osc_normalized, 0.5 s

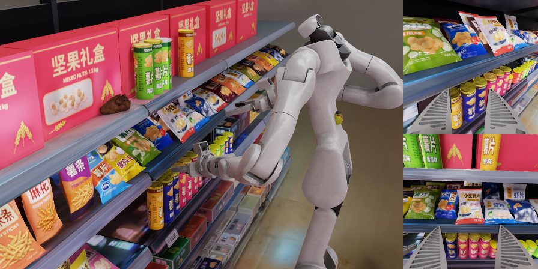R 363 -261 164, 94 -1 -34, 0 -100 3, 119. L 486 5 -23, 76 -53 -36, -58 -82 -1, 82. Camera -270 1664 785, 35 -87 -34, -93 -38 0

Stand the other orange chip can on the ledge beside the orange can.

[0.000, 0.000, 0.000, 0.000, 0.000, 0.000, -0.98, 0.046, 0.183, -0.305, 0.007, 0.005, 0.055, -0.39]
